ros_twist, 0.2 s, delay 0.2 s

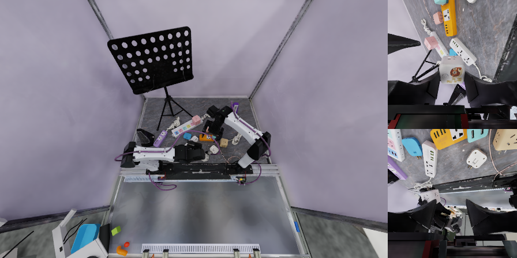R 183 -67 204, -9 23 -97, -40 -90 -18, 83. L 134 55 179, 61 -29 -74, -73 16 -66, 58. Camera -151 35 941, 48 0 -88, 0 -100 -1

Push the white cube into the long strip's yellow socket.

right_twist: {linear: {x: 0.007, y: -0.028, z: -0.029}, angular: {x: -0.18, y: -0.16, z: -0.22}}
right_gripper: {position: 0.085}
left_twist: {linear: {x: 0.097, y: 0.039, z: -0.014}, angular: {x: -0.11, y: 0.32, z: 0.33}}
left_gripper: {position: 0.044}
